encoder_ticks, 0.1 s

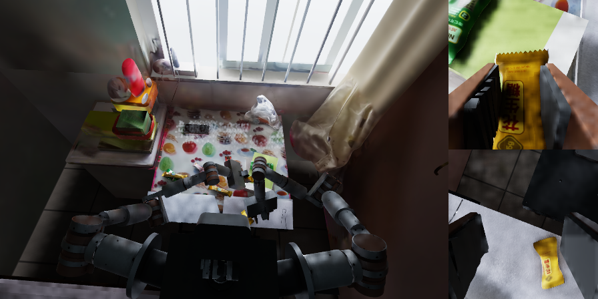R joints -44 81 38 -95 66 127 -117, 234 -176 128, -36 -17 -92, -36 93 -3, 49. L joints -118 -100 143 -82 -23 61 8, 452 -106 97, 16 -68 -71, -97 -23 0, 23. Camera -93 -3 1249, 53 2 -85, 6 -100 1
1545,2967,2482,967,2800,3498,712,49,709,906,3674,1115,1782,2740,2140,23

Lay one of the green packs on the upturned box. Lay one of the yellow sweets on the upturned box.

1562,2991,2421,950,2834,3492,675,47,642,848,3700,1258,1686,2684,2232,21
